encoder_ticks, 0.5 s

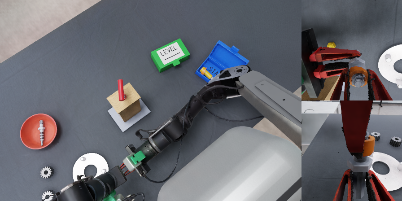R joints -1 160 -62 -64 -23 21, 267 147 122, 3 96 -28, 100 -3 1, 13. L joints -31 129 -33 13 75 91, 267 166 168, -1 -28 -96, 13 95 -28, 24. Camera 222 61 919, 21 -17 -96, -63 -77 0
2037,3867,1348,1322,1782,2283,13,1694,3516,1673,2201,2902,3079,24

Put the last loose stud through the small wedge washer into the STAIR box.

2035,3869,1353,1315,1777,2285,0,1702,3519,1668,2206,2903,3079,47
